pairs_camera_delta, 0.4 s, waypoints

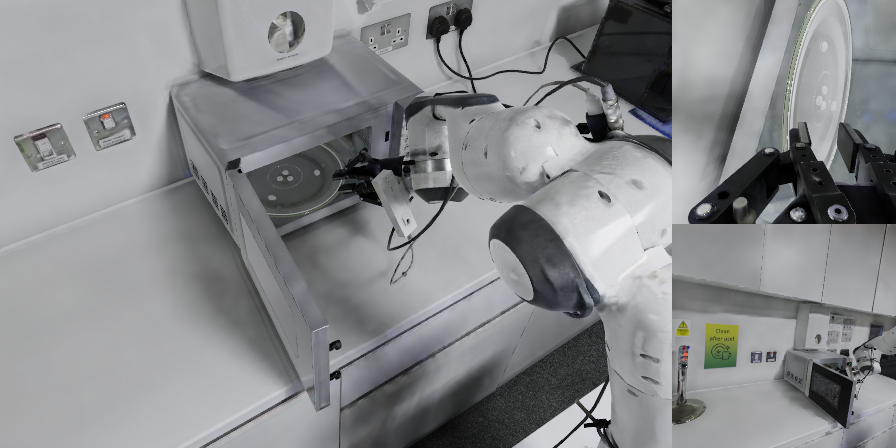R 12 -87 1145, -80 5 60, -42 -76 -50, 28. Camera 869, 0 -68 -73

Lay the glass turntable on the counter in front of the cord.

position x=+6 y=+6 z=+8 rotation rx=-0.6 ry=+2.1 rz=-0.5 grip=+1
